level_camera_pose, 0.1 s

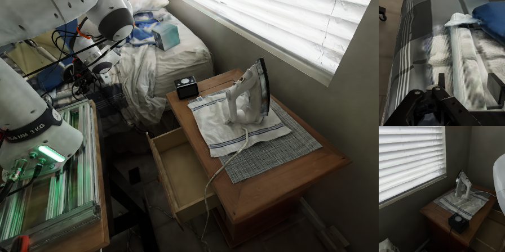R -712 531 844, -87 49 -11, -27 -28 92, 58. Camera 832, -11 73 67, 99 15 0
R322633461413549489473472592058

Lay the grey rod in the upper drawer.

R322632462414549490474472592018
